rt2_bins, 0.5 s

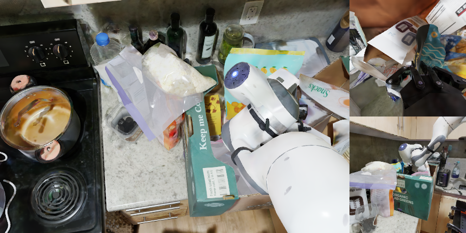R 621 -173 225, 8 -67 -74, 14 74 -66, 28. Camera 217 167 1011, 44 3 -90, 9 -100 1

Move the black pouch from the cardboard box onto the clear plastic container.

0 128 128 128 128 128 128 172
